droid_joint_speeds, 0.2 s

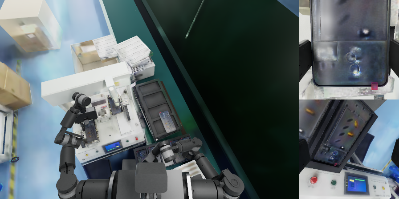R joints 154 -109 20 100 72 -101 60, 162 11 167, -18 28 -94, -74 60 32, 86. L joints -146 -66 131 -71 -57 123 128, 413 464 170, -30 2 -95, -35 93 13, 75. Camera 60 12 1284, 46 -1 -89, 0 -100 1

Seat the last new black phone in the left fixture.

[0.00, 0.00, 0.00, 0.00, 0.00, 0.00, 0.00, 0.00, 0.03, 0.04, -0.06, 0.02, -0.04, -0.04, 0.08, 0.61]
